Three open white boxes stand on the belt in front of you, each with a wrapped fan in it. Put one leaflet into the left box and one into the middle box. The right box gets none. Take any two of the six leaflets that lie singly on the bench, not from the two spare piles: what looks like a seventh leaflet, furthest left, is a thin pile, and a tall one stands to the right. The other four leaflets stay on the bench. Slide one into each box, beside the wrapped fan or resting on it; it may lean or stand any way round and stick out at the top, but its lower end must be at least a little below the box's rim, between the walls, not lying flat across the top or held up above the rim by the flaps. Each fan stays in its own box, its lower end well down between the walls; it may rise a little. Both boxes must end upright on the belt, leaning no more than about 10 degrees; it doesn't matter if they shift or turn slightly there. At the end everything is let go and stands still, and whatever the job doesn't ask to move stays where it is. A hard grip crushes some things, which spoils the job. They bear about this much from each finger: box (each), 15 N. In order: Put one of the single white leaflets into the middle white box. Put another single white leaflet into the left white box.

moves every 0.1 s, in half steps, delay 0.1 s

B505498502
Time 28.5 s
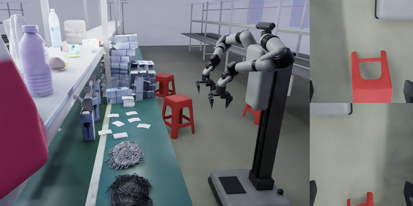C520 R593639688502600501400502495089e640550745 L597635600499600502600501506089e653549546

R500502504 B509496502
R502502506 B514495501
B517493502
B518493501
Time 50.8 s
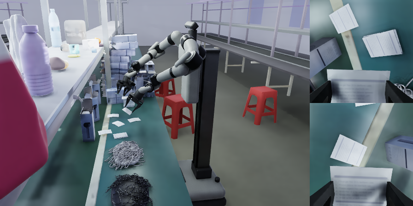C520 R435643688466582454430446454051e511566767 L457642609443582493582556487051e550558576

R484484498479524493500 L483484479520470513500
R484486500481524493500 L482482483520472515500
R486486496479522491500 L482484481522472515500
R486486496479522491500 L482488481524472513500
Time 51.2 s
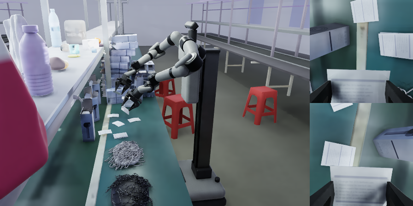C520 R431638688462576448421444476051e512568768 L452637605435576492575565514051e551560575

R484486498479522491500 L483486479522474513500
R486486496479522491500 L482486481522474515500
R486486496477522491500 L482486481524474515500
R487486494477520489500 L482486483526474514500
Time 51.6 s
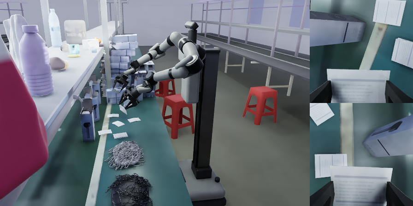C520 R428634687457569442416446498051e512569768 L448633601428569491562569538051e551563574

R486488496477520489500 L482486481526476514500
R484486496477520489500 L481484479526476516500
R484488496477518489500 L481486475526476516500
R485488494477518489500 L481486477528476516500
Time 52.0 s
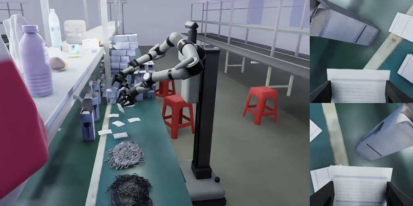C520 R424630686454563437413454519051e512571769 L444629598422562491545565561051e552565573

R485488494476518487500 L481486477528478516500
R487490490476516487500 L479486477528478516500
R485490494476516487500 L479484475528478516500e508528497
R484490496476516487500 L479484477530480516500e518562499
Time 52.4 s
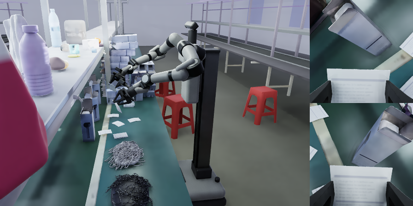C520 R421625685451555433413466536051e512574769 L440625593417555489526556579051e552568573

R482490496476516487500 L484492484532482515500
R483490494474516484500 L491508493535484511500
R489494492480512487500 L494510497527486510500e516574514
R493498495485508490500 L490498497521490509500e512560514
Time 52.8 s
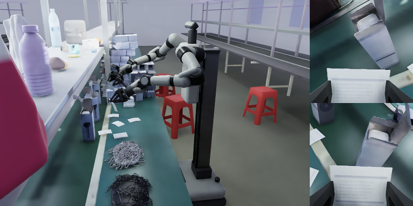C520 R417621684447547429416481550051e512576768 L436621588413547488510541591051e556579573

R496504497493504495500 L497504504514496504500
R498508500 L500506502
R500508498 L500504500
R501506496
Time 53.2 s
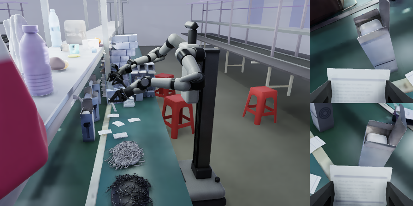C520 R416620684447545428416486553051e512578768 L435620587412545488505535593051e557586575

R501506496
R500506498
R502506500
hold
